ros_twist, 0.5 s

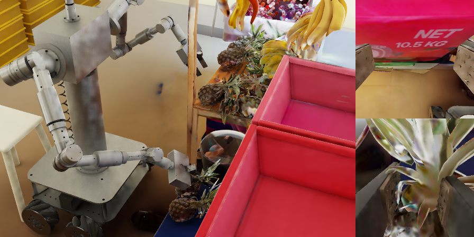R 587 -114 511, 62 47 -63, 44 -87 -22, 27. L 377 441 711, 58 2 -82, 0 -100 -2, 78. Camera 1045 -1422 1849, -32 74 -59, 92 39 0

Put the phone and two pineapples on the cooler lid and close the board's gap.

right_twist: {linear: {x: 0.023, y: 0.009, z: -0.012}, angular: {x: 0.02, y: -0.01, z: -0.08}}
right_gripper: {position: 0.000}
left_twist: {linear: {x: 0.000, y: 0.000, z: 0.000}, angular: {x: 0.00, y: 0.00, z: 0.00}}
left_gripper: {position: 0.078}
